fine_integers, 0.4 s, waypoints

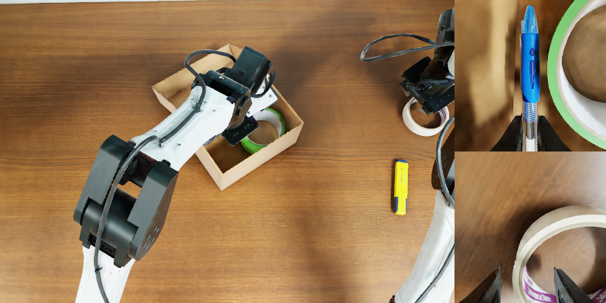R 475 -394 30, 10 -5 -99, -86 -51 -6, 38. L 427 7 50, 29 -2 -96, -77 -59 -22, 11. Camera 30 33 916, 36 -2 -93, -3 -100 1
47522,-39382,2952,-27197,15440,-1802,3761,42725,704,4964,-26771,13570,-4131,1050

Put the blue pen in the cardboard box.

47992,-39214,2176,-27172,15429,-1868,3990,42557,1434,4532,-26621,13390,-3912,0
